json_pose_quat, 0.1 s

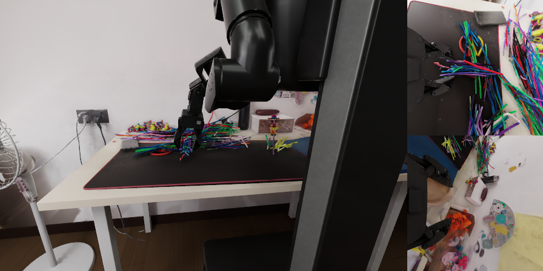R 274 -446 238, 75 29 -59, 39 -92 4, 92. L 167 355 32, 27 17 -95, -1 -98 -18, 48. Camera -512 370 291, 95 -12 -29, -13 -99 0
{"right": {"position": [0.274, -0.446, 0.238], "rotation": [0.072, -0.872, -0.185, -0.448], "gripper": 0.092}, "left": {"position": [0.167, 0.355, 0.032], "rotation": [0.091, -0.986, 0.017, -0.136], "gripper": 0.048}}

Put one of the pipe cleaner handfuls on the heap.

{"left": {"position": [0.177, 0.356, 0.068], "rotation": [0.086, -0.985, 0.025, -0.146], "gripper": 0.005}}
